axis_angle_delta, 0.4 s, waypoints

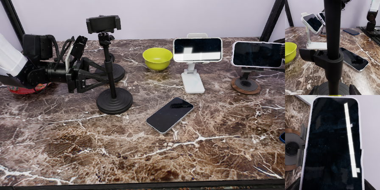R 366 -387 120, 68 59 -44, 58 -6 81, 76. L 310 137 99, 0 -99 -13, -100 0 4, 44. Camera -157 32 435, 75 -1 -66, -2 -100 -1

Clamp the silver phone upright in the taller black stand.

right position: 0.5 -0.3 -1.4; rotation: -0.72 -0.66 -0.21 2.9; gripper: 6.1
left position: 0.1 -1.5 0.2; rotation: -0.48 -0.32 -0.82 0.9; gripper: 4.4
